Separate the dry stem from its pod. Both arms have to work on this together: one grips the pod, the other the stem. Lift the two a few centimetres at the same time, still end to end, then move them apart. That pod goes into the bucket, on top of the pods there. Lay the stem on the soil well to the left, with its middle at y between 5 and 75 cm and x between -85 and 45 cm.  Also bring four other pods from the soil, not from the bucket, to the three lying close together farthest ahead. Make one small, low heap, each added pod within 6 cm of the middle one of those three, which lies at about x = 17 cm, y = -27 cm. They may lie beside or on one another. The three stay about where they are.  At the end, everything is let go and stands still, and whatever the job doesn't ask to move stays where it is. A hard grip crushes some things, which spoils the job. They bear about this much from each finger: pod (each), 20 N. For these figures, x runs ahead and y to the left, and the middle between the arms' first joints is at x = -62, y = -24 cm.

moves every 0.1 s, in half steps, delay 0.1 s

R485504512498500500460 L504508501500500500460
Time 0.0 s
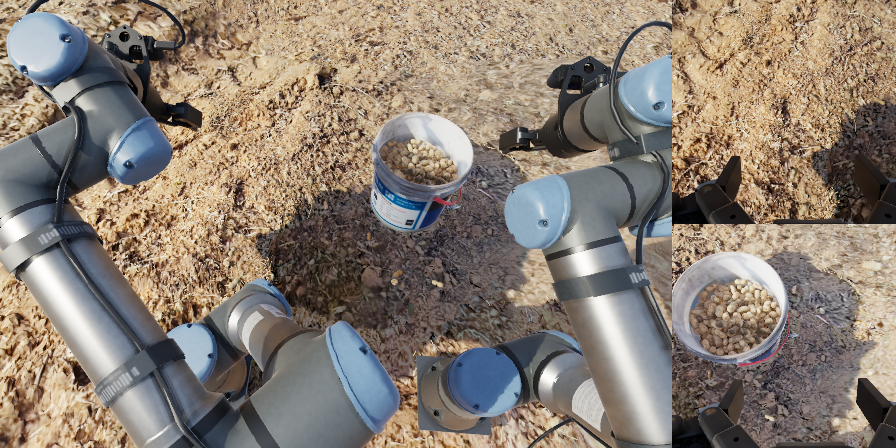C560 R591637372503587549600499495088 L423635382503587550600500494088

R473508522496500501460 L508516503502502500460
R442516546490498499460 L515532506502502500460
R423520561486498500460 L521540507504504497460
R398528580482496500470 L530558510504506497460
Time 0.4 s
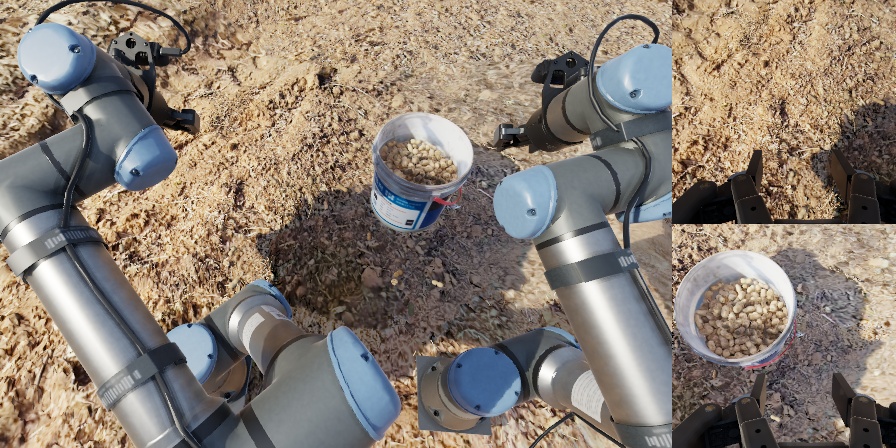C560 R585639377503589546600499496051 L425639383504586551600500493052

R389532587482498500477 L534566512506506497463
R379534593480498501490 L538576515504508497473
R379534593480498501500 L538578515506506497488
R379532593480496501500 L541580517506508497500
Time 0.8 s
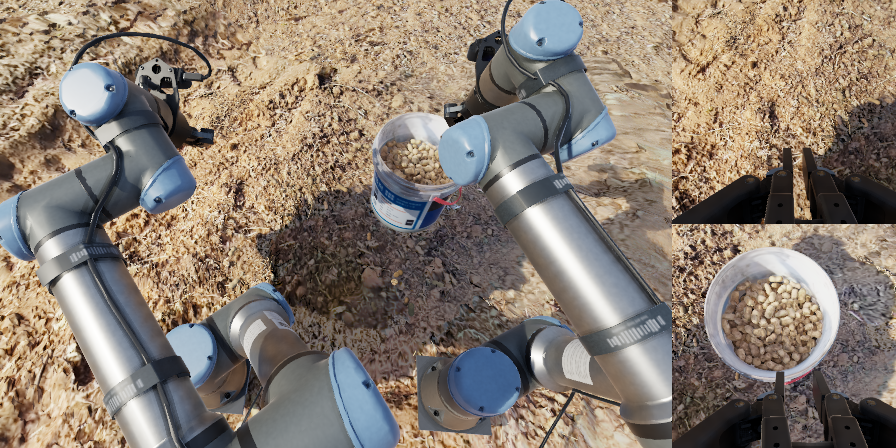C560 R565645393502594535600499498024 L431651385507585553599499489010

R379534595480496501500 L540582515506506497500
R379534595480496501500 L540580515506508497500
R381536592480498501500 L540582515503508496500
R381544589480496501500 L541582517505508495500
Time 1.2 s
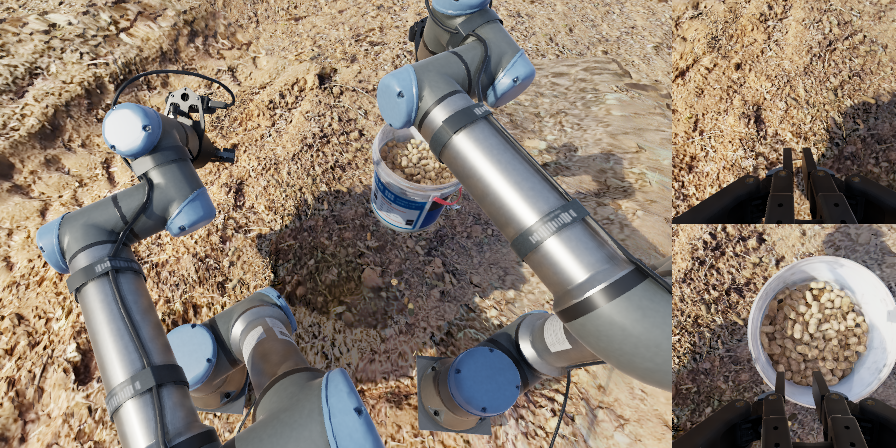C560 R543651410501597522600499500024 L438666388511582555599498484010

R380550585480496501500 L541582517503508496500
R381564578480496501500 L540582515506506497500
R382572572482496500500 L540582515506506497500
R387586563482494500500 L540582515506506497500
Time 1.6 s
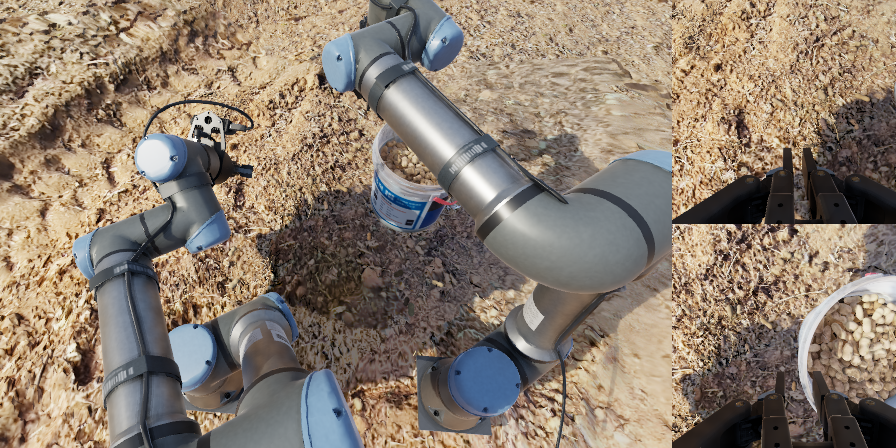C560 R521661425500600510600500502024 L446681391515580557598496479010

R391594557484494498500 L540582515504508497500
R395604548484494498500 L540582515504508497500
R399612542484494498500 L540582515506508497500
R408618534486494500500 L540582515505508495500
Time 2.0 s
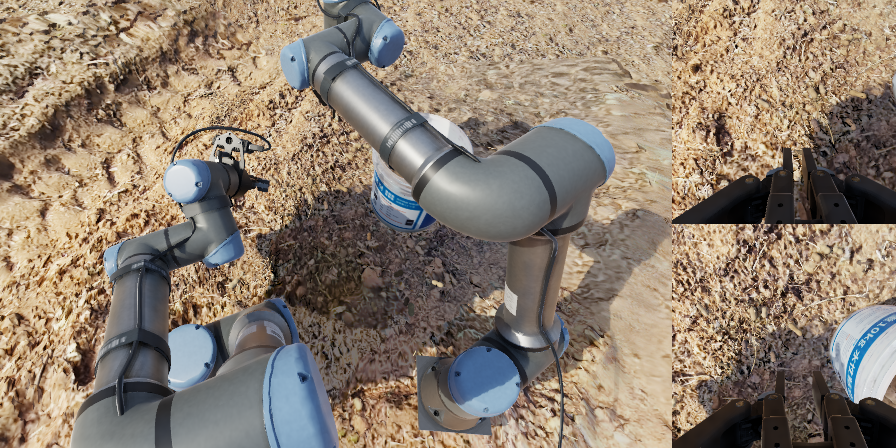C560 R502678435501600499600499506024 L453696394519578559597495475010

R415624531488494500500 L542582515505508495500
R431630525490494499500 L540578513503506496500
R440634520492496499500 L538574511504506497500
R461628509494498501500 L530562510504506497500
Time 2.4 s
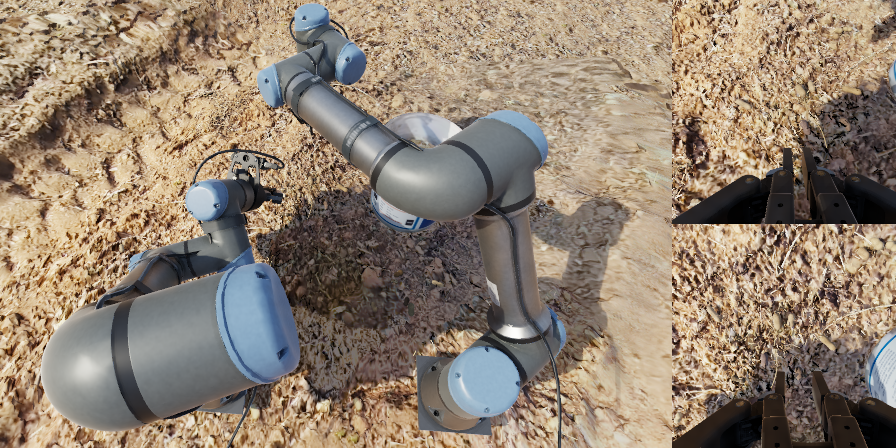C560 R487701440501600491600500510024 L460710397524575561595494470010

R474618503 L525552509504506497500
R492588499 L517534506
R496562499 L513526504
R498528498 L506512501
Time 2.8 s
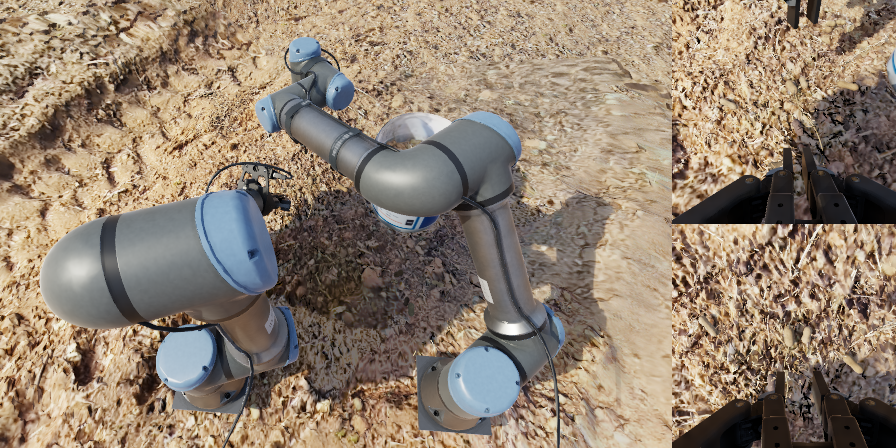C560 R483720441501599490599500510024 L464718398527574562594493467010

R498514498 L504506499
hold
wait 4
R500514498496496499500 L508514503500498500500
R499526496492494497500 L519528506498496502500
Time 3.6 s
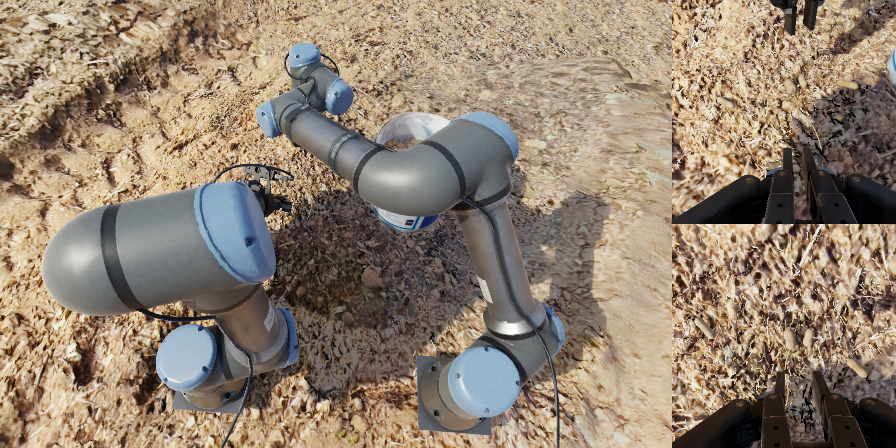C560 R483723441501599489599500510024 L465720398527574562594493467010

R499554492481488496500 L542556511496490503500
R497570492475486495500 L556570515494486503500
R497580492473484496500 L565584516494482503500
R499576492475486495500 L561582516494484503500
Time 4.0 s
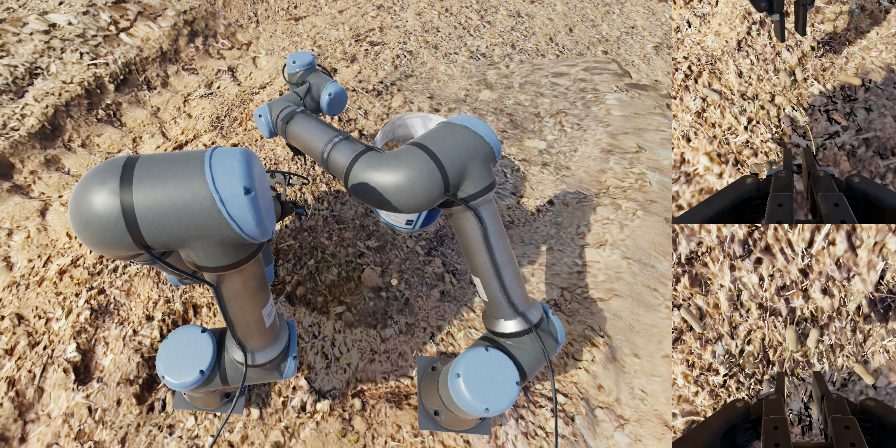C560 R482733440505597478598499518024 L473730400521576562596494474010

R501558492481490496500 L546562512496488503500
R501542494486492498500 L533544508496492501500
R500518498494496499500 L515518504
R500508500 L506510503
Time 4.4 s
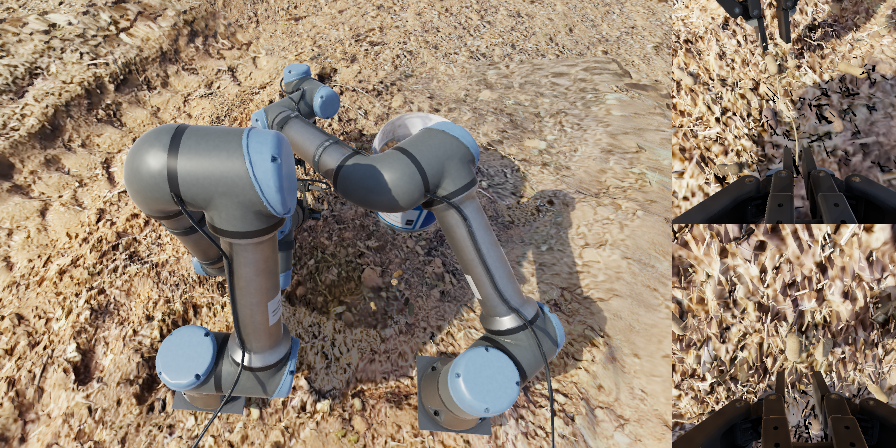C560 R482743438508594467597500524024 L481740402516578561598495481010

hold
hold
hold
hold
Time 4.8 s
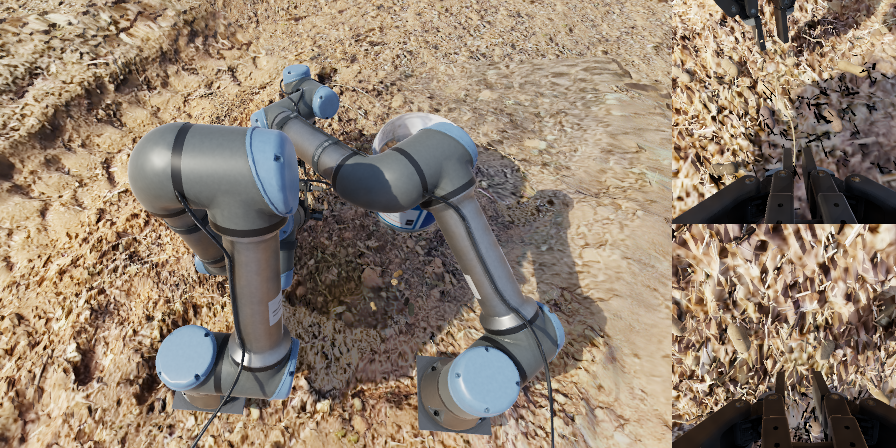C560 R482743438509594467597500524024 L481741402516578561598494481010

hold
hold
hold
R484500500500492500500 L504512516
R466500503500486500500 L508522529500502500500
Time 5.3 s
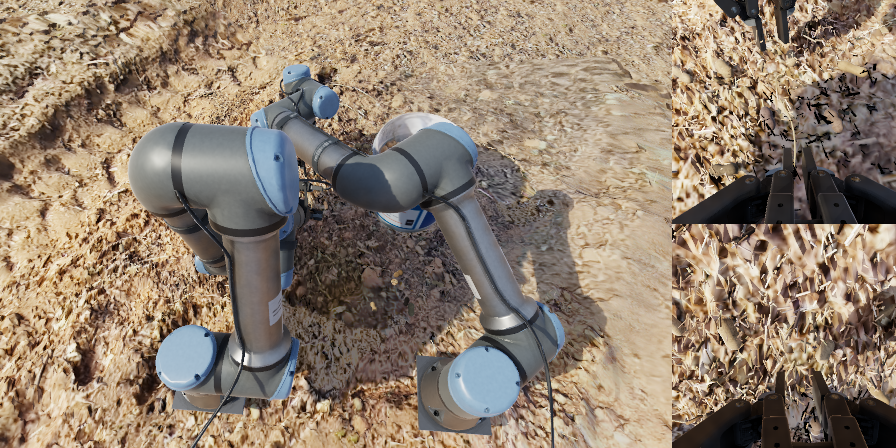C560 R482743438509594467597500525024 L481741403516578561598494481010

R436502502500472500500 L513536541500504500500
R420504503498466500500 L514542543
R428504502498468500500 L510540531
R446502501500478500500 L506534515
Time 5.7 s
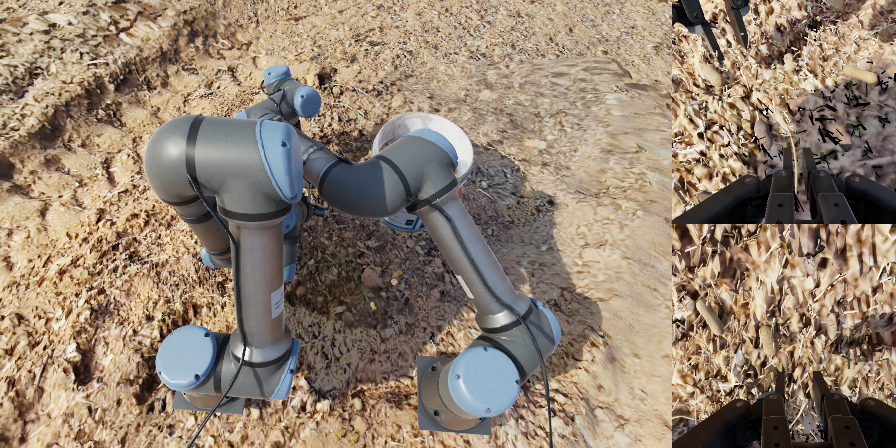C560 R471744439514594469591500541024 L483747410517578561598495480010

R476502499500490500500 L502518502
R488500500 L500508500
hold
hold
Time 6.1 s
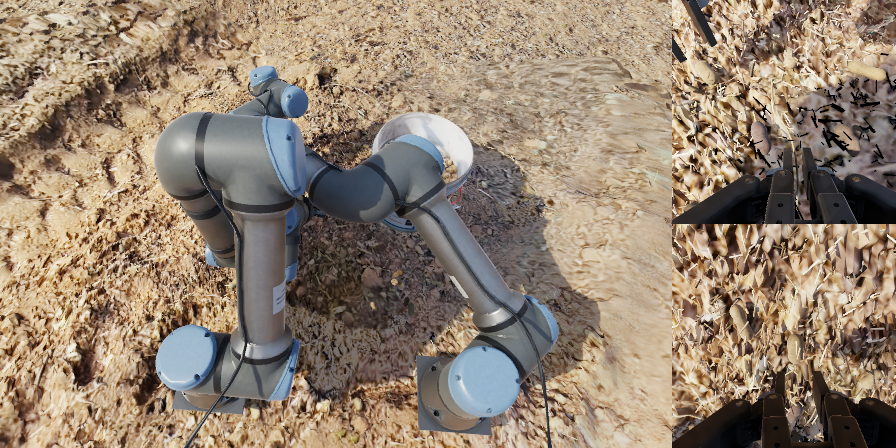C560 R466744439516594469588500547024 L483750411517578561598494480010

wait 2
R500512500500498500500
R498524502500494500500
R498536502500492500500
R496540503500492500500
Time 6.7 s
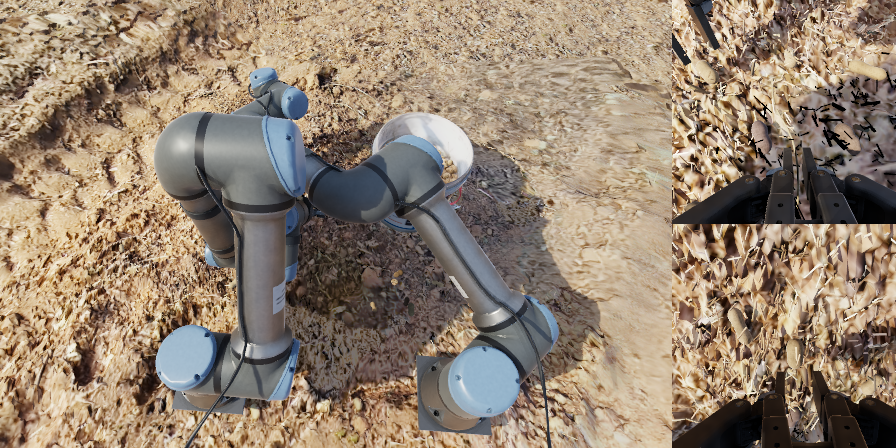C560 R466746439517594470587500548024 L483750411517578560598494480010

R496536503500494500500
R498534500500494500500
R498518500
R498508500
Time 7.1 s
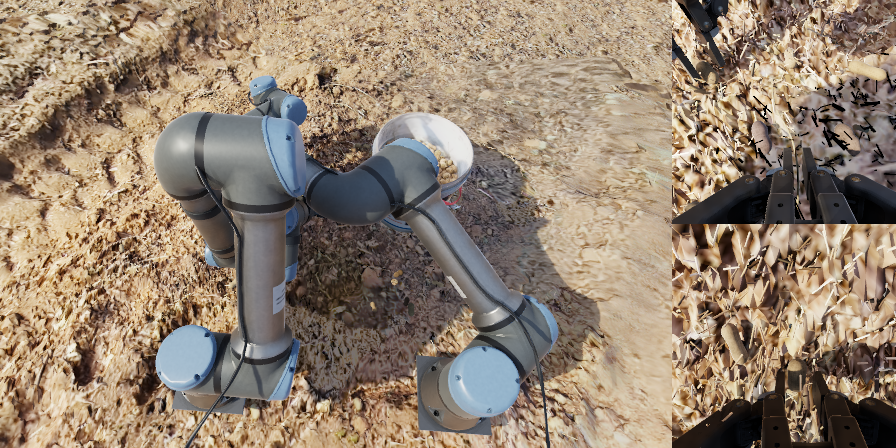C560 R466753440518594470586500552024 L483750411517578561598494480010

hold
hold
hold
hold
R500500500500500500489
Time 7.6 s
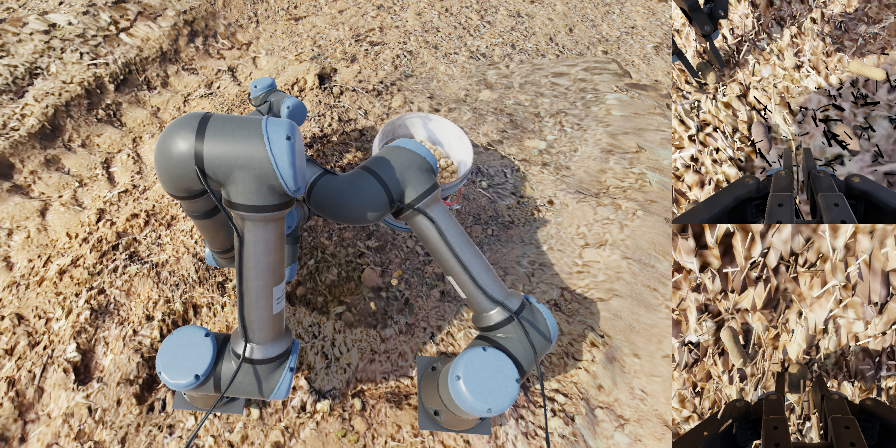C560 R466753440518594470585500552024 L483750411517578561598494480010

R500500500500500500489
R500500500500500500489
hold
hold
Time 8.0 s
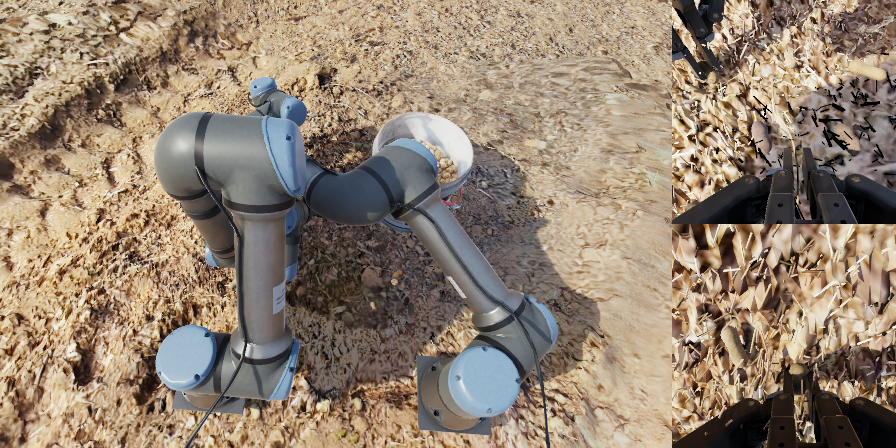C560 R466753440518594470585500552013 L483750411517578560598494480010

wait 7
R504486499500502500500
R508474499500506500500
R534474499500522500500
R555482501500536500500
R573492500502546500500
R571492503502546500500
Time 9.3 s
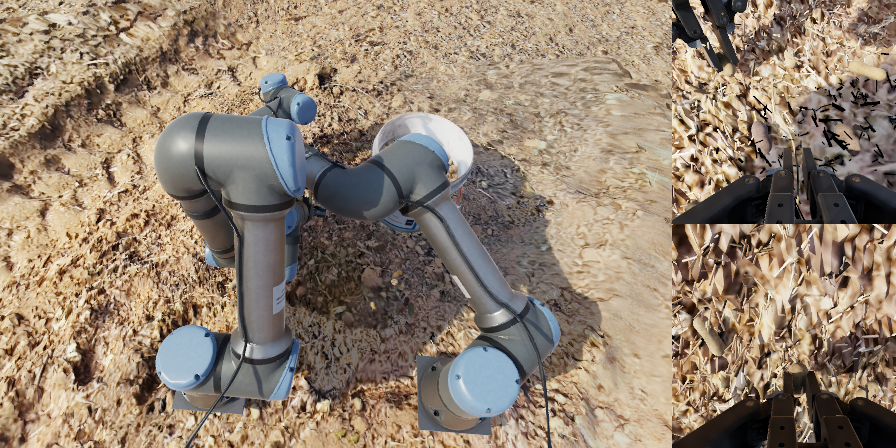C560 R472751439514594468592500539013 L483750411517578560598494480010

R557500503500536500500
R541506503500526502500
R518506500500512502500
R510500499500506500500
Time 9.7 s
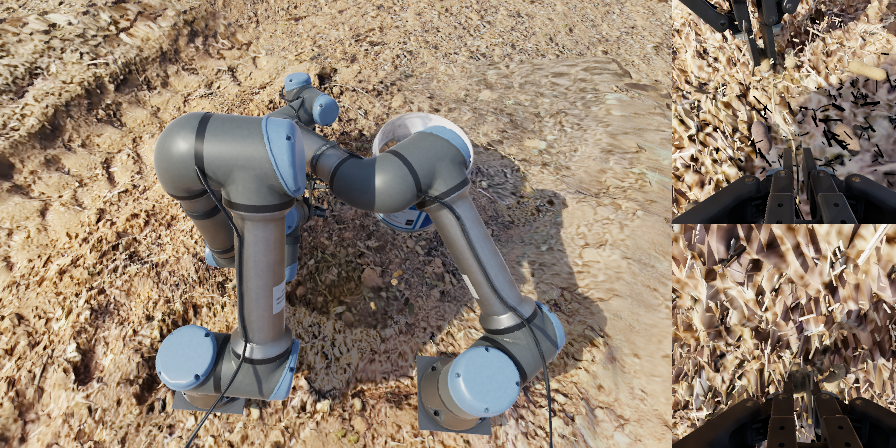C560 R482752440507594466598500519013 L483750411517578560598494480010

R500494502
R500496502
hold
hold
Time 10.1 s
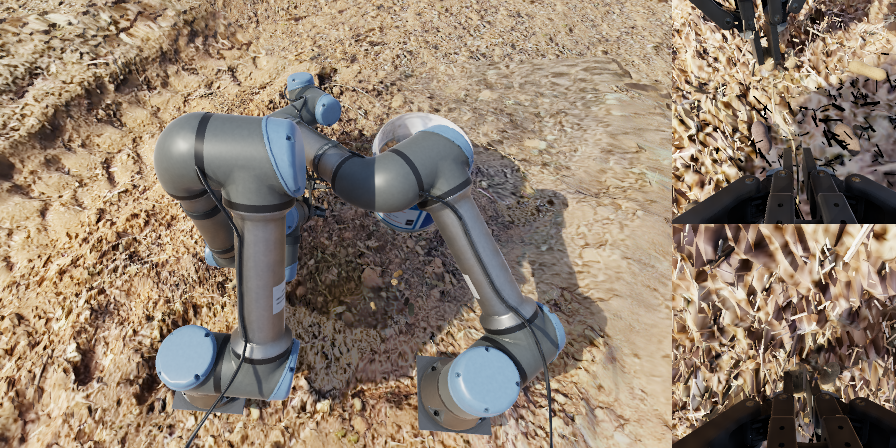C560 R482751440506594466598500518013 L483750411517578560598494480010

hold
L500502500
L500504502
L500504502
L500506500
L500506500
L500508500
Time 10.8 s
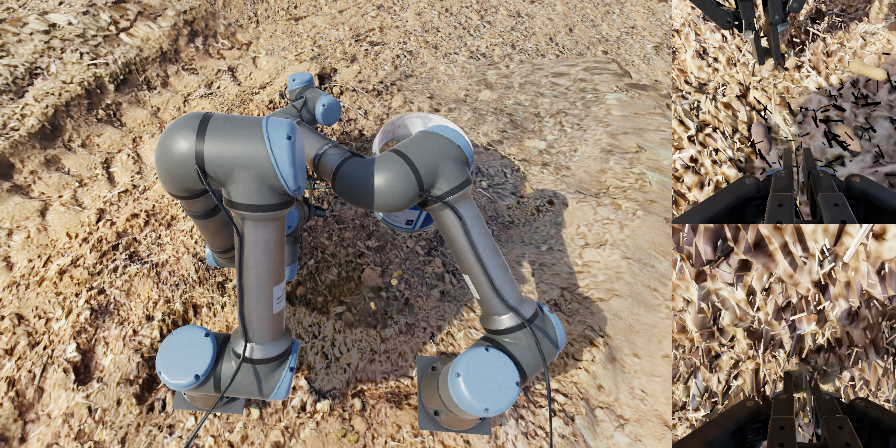C560 R482751440506594466598500517013 L483751411517578561598495480010

L500506500
L500506500
L500506500
L500508500
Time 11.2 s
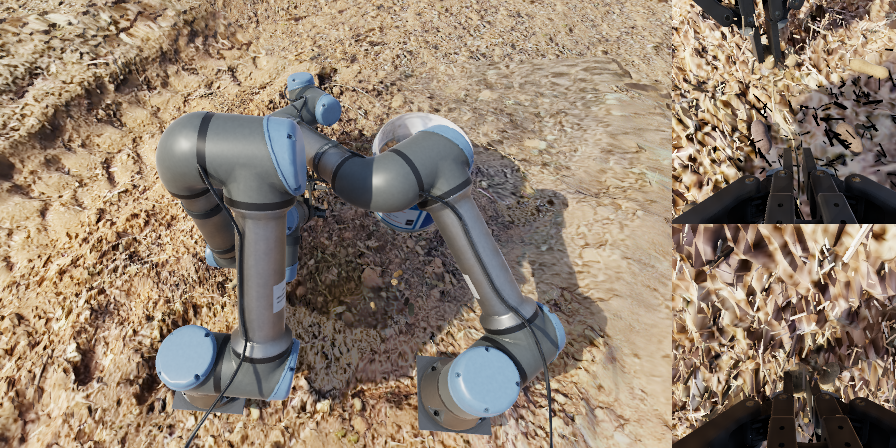C560 R482751440506594466598500517013 L483751411517578561598495480010

L500508500
L500500500
hold
L500498500
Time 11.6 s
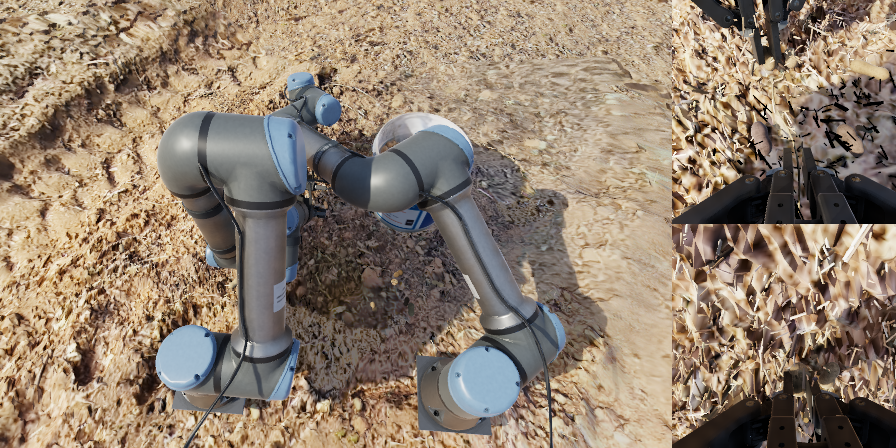C560 R482751440506594466598500517013 L483751411517578561598495480010

hold
L500500502
L500502500
hold
